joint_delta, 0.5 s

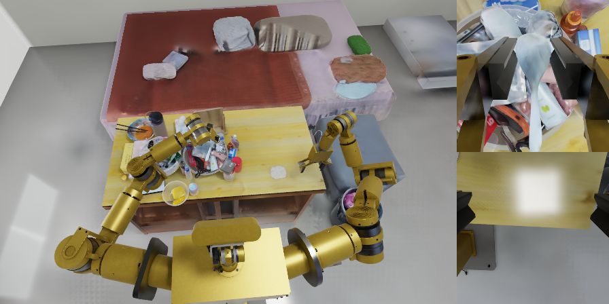R joints -49 41 85 -100 57 134 27, 429 -459 106, 0 0 -100, 4 -100 0, 91. L joints -3 101 -15 -40 -64 84 -41, 603 37 198, 37 -17 -91, -41 -91 0, 29. Camera -166 1 1322, 52 -3 -85, -8 -100 -1

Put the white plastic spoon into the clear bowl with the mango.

L494480501472479525502496
